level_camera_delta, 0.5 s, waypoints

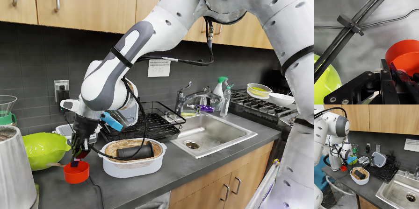R -241 405 568, -23 96 -18, 57 -1 -82, 5. Camera 615, 3 30 95, 100 -8 0

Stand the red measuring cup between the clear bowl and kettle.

R519546498502495502495
